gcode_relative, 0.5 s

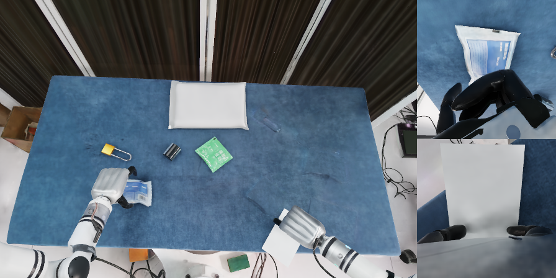R 281 -242 11, -8 4 -100, 54 84 -1, 53, tips -19 89 126, -31 133 143, -33 83 89, -45 83 72, -61 80 64. L 369 248 46, -1 -41 -91, 100 1 -1, 85, tips 4 78 137, 15 149 145, 23 84 90, 37 81 75, 53 79 68. Camera 199 32 885, 39 -1 -92, 4 -100 3

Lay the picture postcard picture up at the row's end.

T1 G91 G1 X-4.8 Y-27.5 Z-1.4 A0.9 B-0.5 C12.4 S51.5
T2 G91 G1 X0.0 Y0.0 Z0.0 A0.0 B0.0 C0.0 S91.1
